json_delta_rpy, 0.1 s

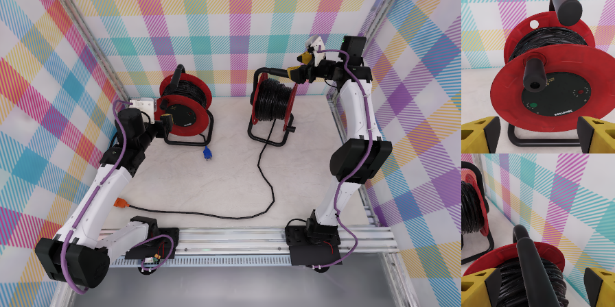R 525 -235 375, 63 72 -29, 77 -63 13, 65. L 361 256 295, 92 -8 -37, -8 -100 0, 59. Camera -124 -1 858, 50 0 -86, -1 -100 -1

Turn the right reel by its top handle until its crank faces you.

{"right": {"position": {"x": 4.4, "y": 3.5, "z": -5.9}, "rotation": {"roll": -0.5, "pitch": 0.1, "yaw": -0.1}, "grip": 0.68}, "left": {"grip": 0.64}}
